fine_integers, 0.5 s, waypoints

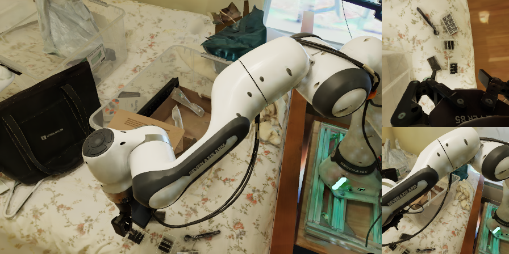R 546 444 201, -11 -2 -99, 11 99 -4, 88. Camera 282 707 994, 25 -60 -76, -93 -38 -1
54586,44351,20130,-1666,-30234,471,8760

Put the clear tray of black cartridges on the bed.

54675,44597,20354,-1640,-30204,431,8736
